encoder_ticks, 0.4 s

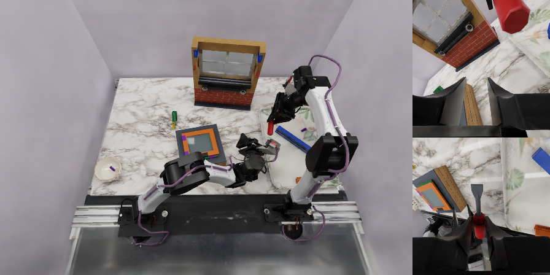R joints -2 102 100 -75 -21 14, 343 -246 196, 23 35 -91, -18 -90 -40, 22. L joints -74 128 76 50 -64 36, 295 -143 134, 98 -18 -2, -15 -77 -62, 38. Camera -167 47 949, 50 -1 -87, -2 -100 0
2026,3209,3189,1197,1808,2203,22,1203,3507,2912,2618,1320,2459,38

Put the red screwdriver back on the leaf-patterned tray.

1999,3190,3029,1264,1940,2132,0,1203,3507,2912,2618,1320,2458,39
